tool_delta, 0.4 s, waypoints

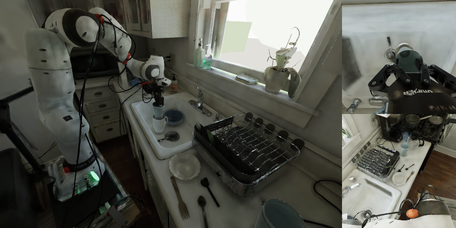R -92 499 879, -1 100 -1, -45 0 89, 55. Camera 553, 0 54 84, 100 0 0

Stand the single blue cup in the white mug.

R500500566500498500529
